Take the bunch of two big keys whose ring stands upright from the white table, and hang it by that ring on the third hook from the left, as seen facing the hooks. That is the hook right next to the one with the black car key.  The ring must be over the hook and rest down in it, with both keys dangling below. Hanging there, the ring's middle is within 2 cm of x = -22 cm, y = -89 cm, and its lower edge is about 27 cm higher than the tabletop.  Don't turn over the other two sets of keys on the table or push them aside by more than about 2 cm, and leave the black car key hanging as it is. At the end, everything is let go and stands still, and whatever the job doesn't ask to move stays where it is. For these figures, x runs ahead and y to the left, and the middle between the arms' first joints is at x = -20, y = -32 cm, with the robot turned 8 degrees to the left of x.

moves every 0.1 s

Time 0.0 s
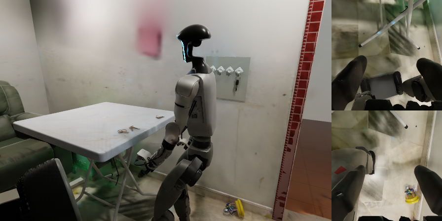C515 R529660534467591523543493590071e549573514 L470652482456574550557480580072e508576448

R498495511503499502500
R495489522505497505500
R490475539510495509500
R483463554514494513500
R475449557516495516500
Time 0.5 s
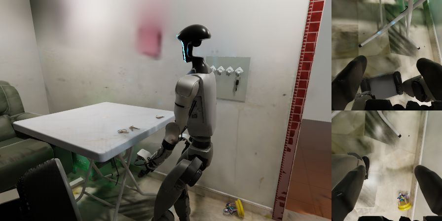C515 R529653545459586529539488591071e558572513 L470652482456574550557480580072e508576448

R473441554516497518500
R472432546514502520500
R470426541513506522500
R468422534511509524500
R468420530510511524500
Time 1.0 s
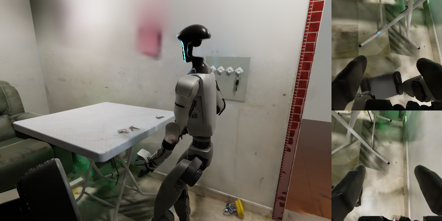C515 R519627560440567544548486587071e568569511 L470652482456574550557480580072e508576448

R465421527508510524500
R462422526508510523500
R456431525506509520500
R451438523505508518500
R457454519502507512500
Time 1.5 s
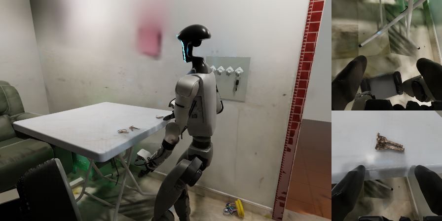C515 R500601568430546555561497579071e565570511 L470652482456574550557480580072e508576448

R466467514501506507500
R477478510500505504500
R482481508501504502500
R487484507501503502500
R489484506502502502500
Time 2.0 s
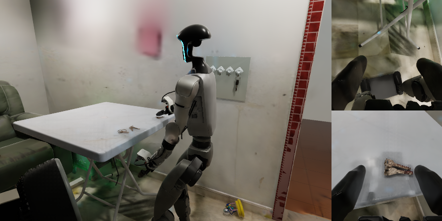C515 R491596570432546557565501576071e557572514 L470652482456574550557480580072e508576448

R493486506502501502500
R496487506503501503500
R497487506503501503500
R498486506504501503500
R498487505504501503500
